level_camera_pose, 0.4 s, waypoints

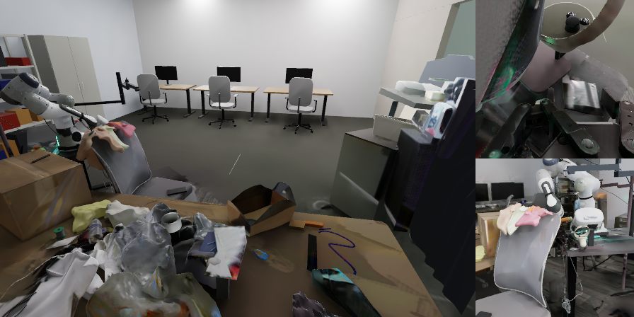R -1035 724 1852, 16 55 82, 99 -4 -17, 62. Camera 867, 0 41 91, 100 0 0
R241681713516555582599496483062

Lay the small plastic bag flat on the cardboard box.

R242685712516555582599496483044
